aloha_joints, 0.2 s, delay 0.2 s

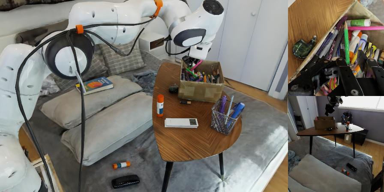R joints 4 35 -15 -69 41 116 79, 809 28 157, 35 42 -83, 93 -21 29, 23. Camera 131 -523 575, 47 66 -58, 81 -59 -2
[0.078, 0.605, -0.258, -1.202, 0.724, 2.026, 1.382, 0.27]

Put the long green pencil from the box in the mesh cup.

[0.145, 0.726, -0.277, -1.028, 0.603, 2.011, 1.476, 0.27]
